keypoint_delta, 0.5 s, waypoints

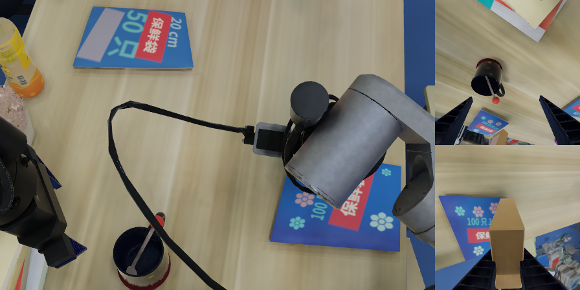R 167 697 332, 7 92 39, 15 -39 91, 30. L -212 698 229, 15 99 8, -45 0 89, 103. Camera 884, 0 90 44, 100 0 0

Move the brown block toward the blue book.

R359498499490499435480538385 L500500500498500504502500496
